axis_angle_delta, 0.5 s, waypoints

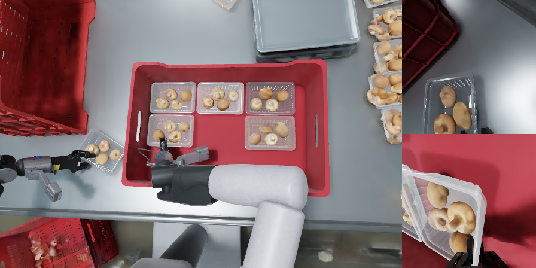R 424 54 33, 46 31 -84, -88 3 -47, 7. L 362 329 28, 18 -62 -76, -74 43 -52, 25. Camera 304 -201 937, 17 12 -98, 2 -99 -12

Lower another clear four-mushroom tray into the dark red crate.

right position: 0.0 0.0 0.0; gripper: 2.6
left position: 0.0 0.0 -0.2; rotation: -0.12 0.95 0.29 0.1; gripper: 0.4
